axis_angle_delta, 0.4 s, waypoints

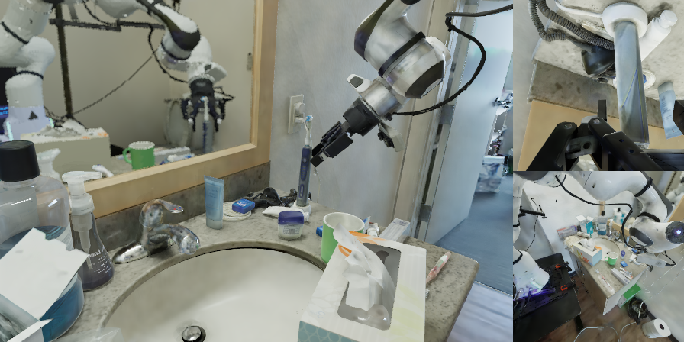R 715 -218 149, 52 43 -74, -63 77 0, 65. Camera 242 426 386, 68 -65 -33, -68 -73 4

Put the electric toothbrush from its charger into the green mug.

position: 1.4 0.4 -1.5; rotation: -0.12 0.57 -0.81 1.0
